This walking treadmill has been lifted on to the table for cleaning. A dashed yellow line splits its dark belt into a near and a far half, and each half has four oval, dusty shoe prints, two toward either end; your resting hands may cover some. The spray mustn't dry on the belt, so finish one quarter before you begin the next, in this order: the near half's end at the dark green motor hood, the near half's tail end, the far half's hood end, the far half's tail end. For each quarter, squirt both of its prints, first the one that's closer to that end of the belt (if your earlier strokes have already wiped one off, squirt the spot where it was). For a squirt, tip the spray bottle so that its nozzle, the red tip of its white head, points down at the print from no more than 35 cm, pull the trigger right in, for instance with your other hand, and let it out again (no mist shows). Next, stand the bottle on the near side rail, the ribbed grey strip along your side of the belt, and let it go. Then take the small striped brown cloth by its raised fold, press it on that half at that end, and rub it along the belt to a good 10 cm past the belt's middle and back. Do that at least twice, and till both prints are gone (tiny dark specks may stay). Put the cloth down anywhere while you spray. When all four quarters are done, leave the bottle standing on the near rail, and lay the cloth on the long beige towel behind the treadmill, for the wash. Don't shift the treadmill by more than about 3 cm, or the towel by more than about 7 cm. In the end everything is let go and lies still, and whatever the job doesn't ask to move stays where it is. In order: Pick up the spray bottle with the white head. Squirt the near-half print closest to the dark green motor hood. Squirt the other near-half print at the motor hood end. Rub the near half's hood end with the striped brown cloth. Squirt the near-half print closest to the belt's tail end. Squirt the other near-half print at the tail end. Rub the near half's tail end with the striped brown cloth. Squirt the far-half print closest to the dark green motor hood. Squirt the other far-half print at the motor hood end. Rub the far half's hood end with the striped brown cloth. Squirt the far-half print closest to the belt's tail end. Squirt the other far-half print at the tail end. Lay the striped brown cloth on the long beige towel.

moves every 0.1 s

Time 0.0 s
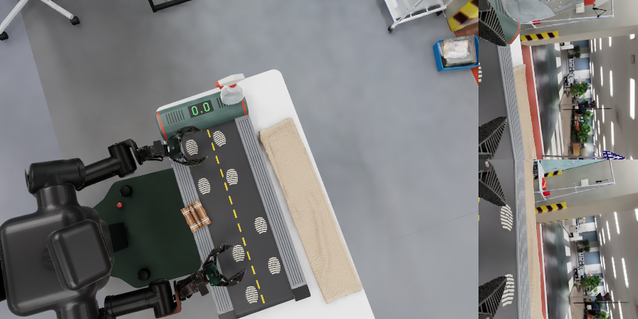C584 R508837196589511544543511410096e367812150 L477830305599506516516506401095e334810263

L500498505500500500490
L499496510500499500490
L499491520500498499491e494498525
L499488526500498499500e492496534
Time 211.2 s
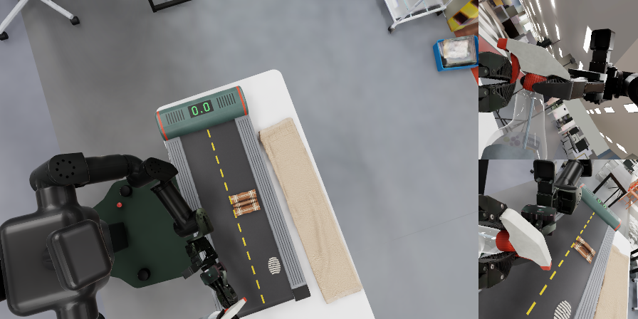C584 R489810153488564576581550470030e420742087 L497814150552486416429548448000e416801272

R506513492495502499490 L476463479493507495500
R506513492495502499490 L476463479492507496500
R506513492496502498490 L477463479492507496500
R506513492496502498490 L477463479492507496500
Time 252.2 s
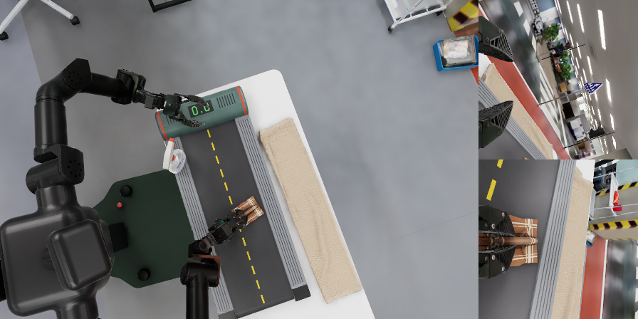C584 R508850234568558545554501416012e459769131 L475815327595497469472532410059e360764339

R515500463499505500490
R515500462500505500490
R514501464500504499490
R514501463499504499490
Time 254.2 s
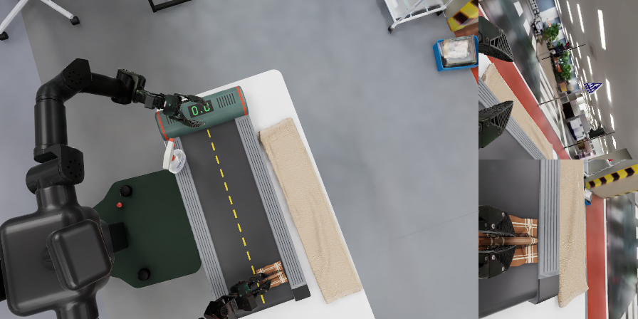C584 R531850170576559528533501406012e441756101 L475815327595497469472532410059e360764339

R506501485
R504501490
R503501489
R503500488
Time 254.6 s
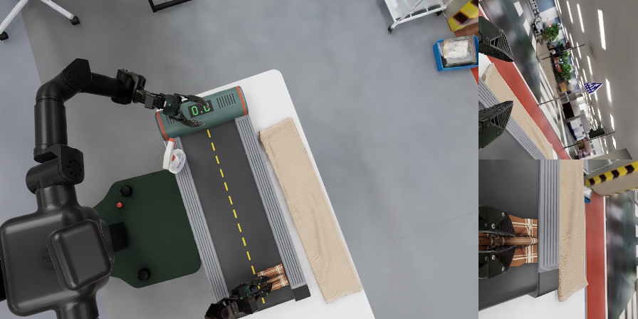C584 R532850168577558527533501405012e440756100 L475815327595497469472532410059e360764339

R504501487499502500490
R504501488
R504501489
R503501490
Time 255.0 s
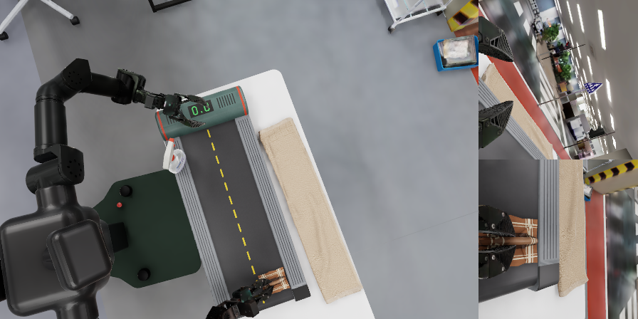C584 R533850165577558526532501405012e440756099 L475815327595497469472532410059e360764339

R502501493
R501501495
R501501495
R501501495
R501501496
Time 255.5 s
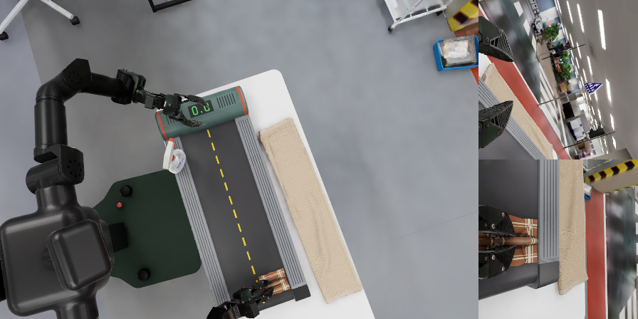C584 R533850164577558526531501405012e439755099 L475815327595497469472532410059e360764339

R500500497
R500500497
hold
hold
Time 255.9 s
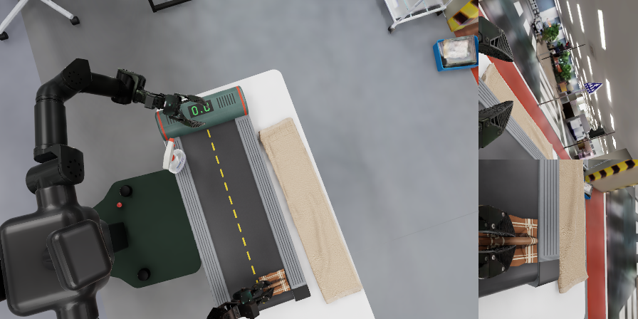C584 R533850163577558525531500405012e439755099 L475815327595497469472532410059e360764339

hold
R500495500
R500490501
R505484506
R511478513
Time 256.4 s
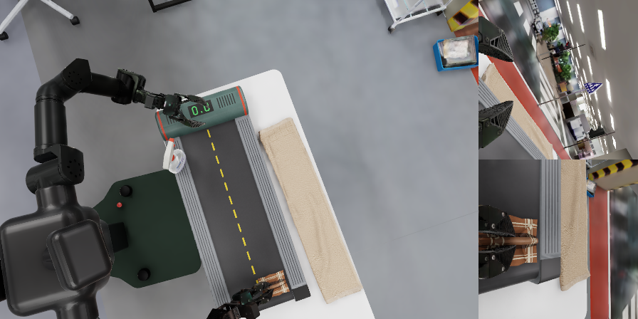C584 R533849162576561523530499405012e439754099 L475815327595497469472532410059e360764339

R520478522
R527481529502500497490
R530486532502500498490
R531488532
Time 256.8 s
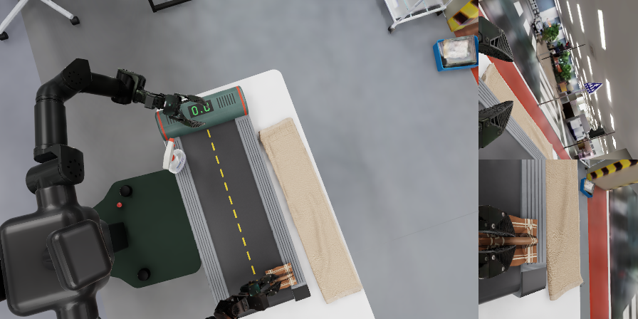C584 R541846171576561523530500404012e446754105 L475815327595497469472532410059e360764339

R532487532502500497490
R531488532501500497490
R530489532
R531489532
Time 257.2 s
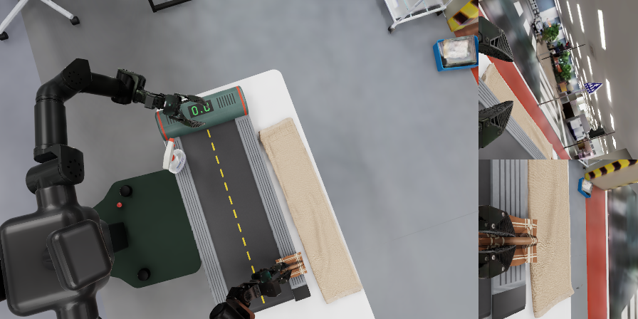C584 R552846182576561523529499404012e454756115 L475815327595497469472532410059e360764339

R531488531502500498490
R531488531502500498490
R531488532502500497490
R531488532502500497490
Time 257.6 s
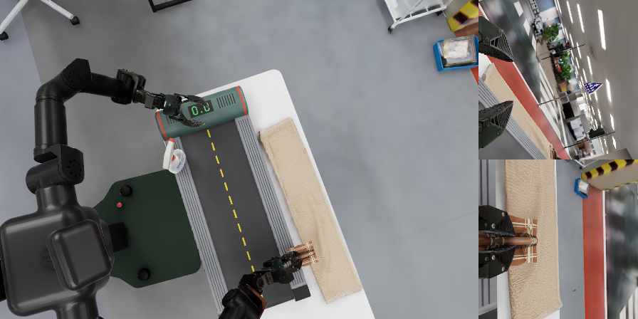C584 R563845193577560523529499404012e461758127 L475815327595497469472532410059e360764339

R529490532
R529490531
R526493527
R523497523
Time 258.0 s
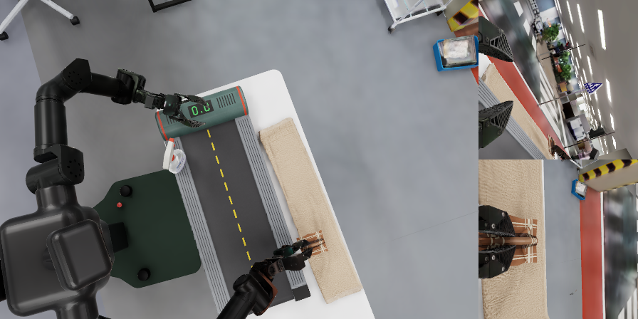C584 R572844202577560523529499404012e465760139 L475815327595497469472532410059e360764339

R515506516
R509511511
R505515506
R504514505
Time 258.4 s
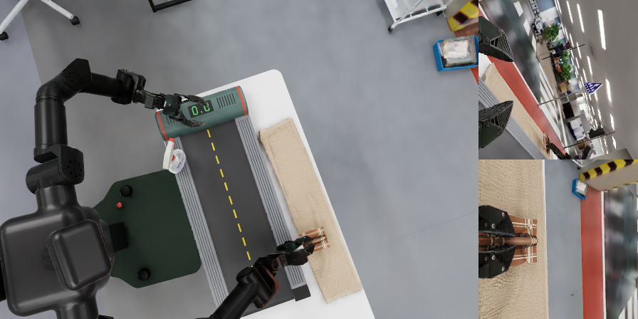C584 R575851205577560523529499404012e465766149 L475815327595497469472532410059e360764339

R503509505
R503506505
R503503506
R502503506
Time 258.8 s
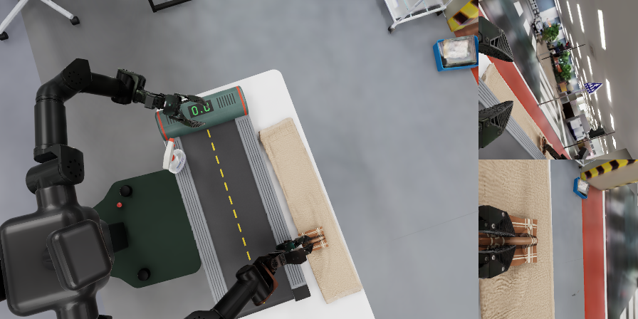C584 R575857205577560522528499404012e464770152 L475815327595497469472532410059e360764339

R502502506
R503500506
R503500506
R503500506
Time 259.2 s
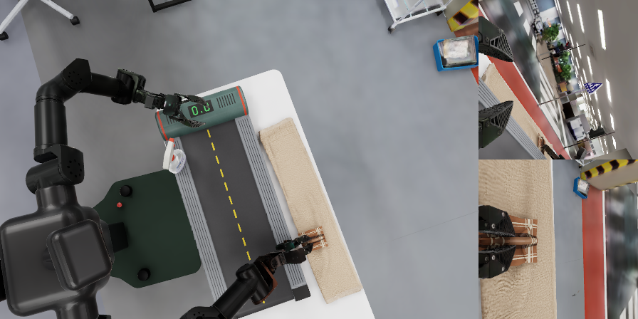C584 R576859205577559523528499404012e463771154 L475815327595497469472532410059e360764339

R501501506
R501500506501500500534
R500499506501500500534
R501496506501500499528
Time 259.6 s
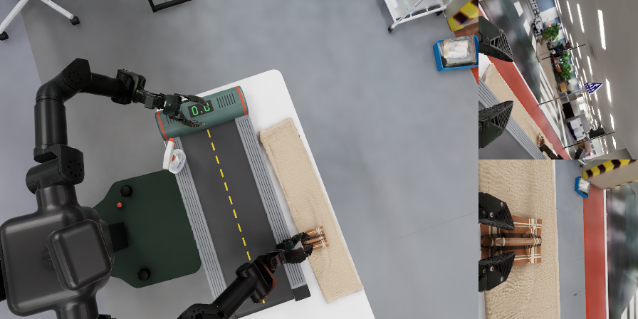C584 R576860205577560522528499404038e463773155 L475815327595497469472532410059e360764339

R502494506502500499512
R502494507
R502493507
R502495505
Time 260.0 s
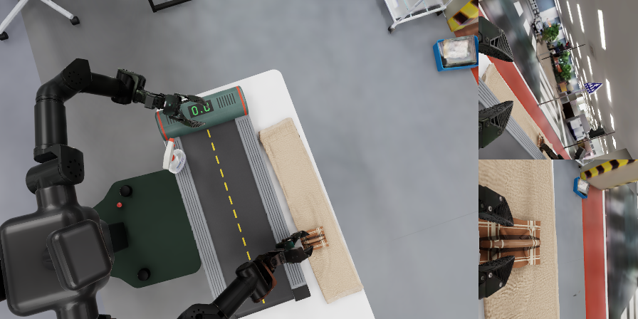C584 R576860206577559523528500404045e463772156 L475815327595497469472532410059e360764339

R501496503
R501497501
hold
hold
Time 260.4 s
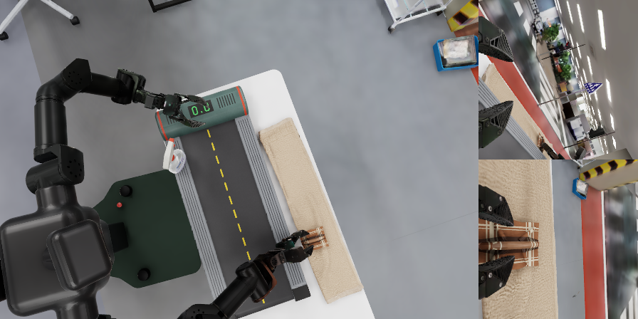C584 R576859206577559523528501404045e463772155 L475815327595497469472532410059e360764339

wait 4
R499496500
R498492499
R496484499
R494479500
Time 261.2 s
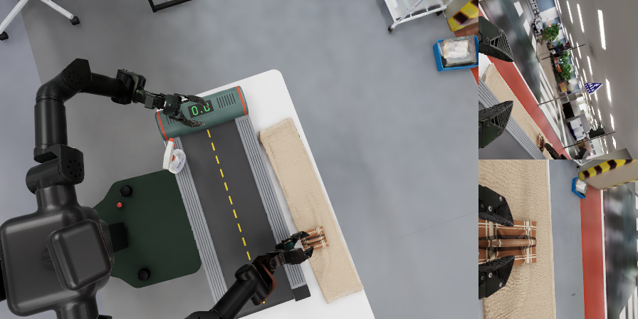C584 R575855205578559522527500404045e464769150 L475815327595497469472532410059e360764339

R492473501
R490471501
R491473501
R492476501
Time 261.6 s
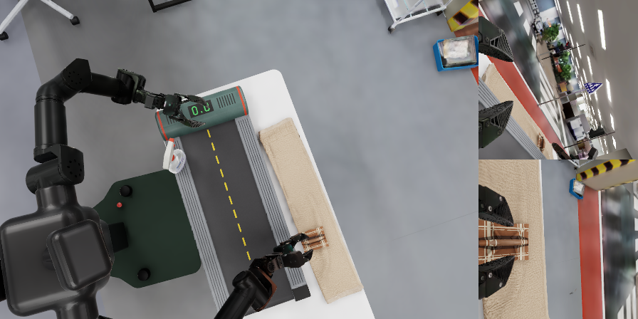C584 R572844204578559522527500404045e465762141 L475815327595497469472532410059e360764339

R494483501
R496488501
R497495501
R498499501
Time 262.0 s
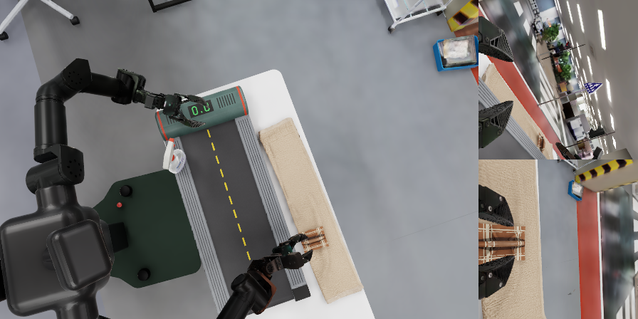C584 R570839205578558523528501404045e465759138 L475815327595497469472532410059e360764339

hold
hold
hold
hold
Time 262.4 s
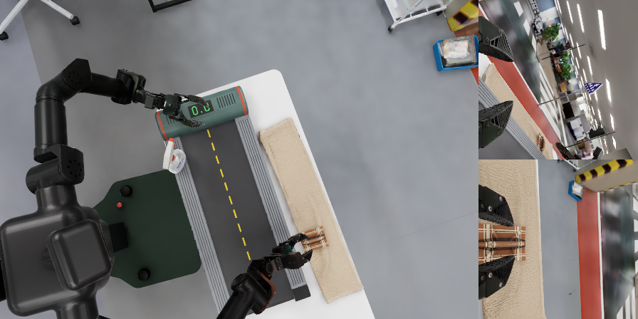C584 R570839205578559523528501404045e465759138 L475815327595497469472532410059e360764339

hold
hold
hold
hold
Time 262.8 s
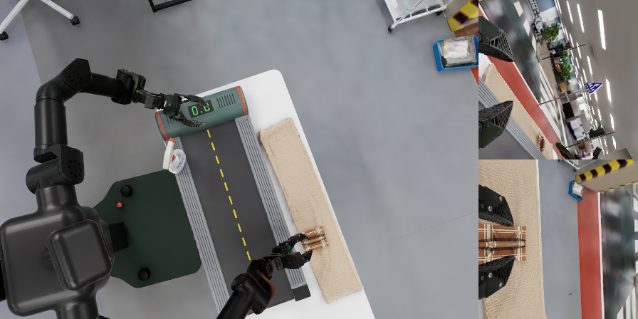C584 R570840205578559523528501404045e465759138 L475815327595497469472532410059e360764339

hold
hold
hold
hold
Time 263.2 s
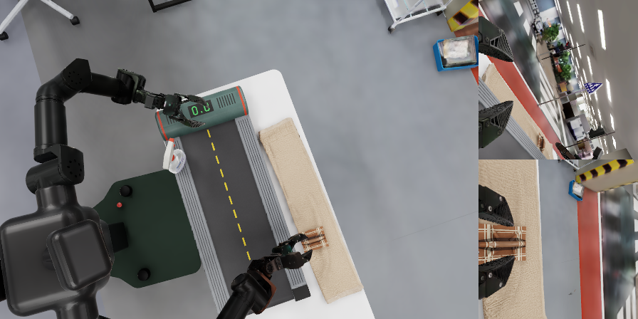C584 R570840205578559523528501404045e465759138 L475815327595497469472532410059e360764339

done
